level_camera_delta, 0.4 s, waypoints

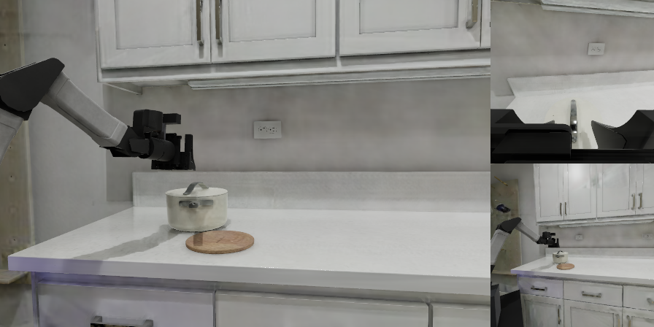R -192 72 986, 31 12 95, 95 1 -31, 74. Camera 270, 0 6 100, 100 1 0

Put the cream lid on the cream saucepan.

done
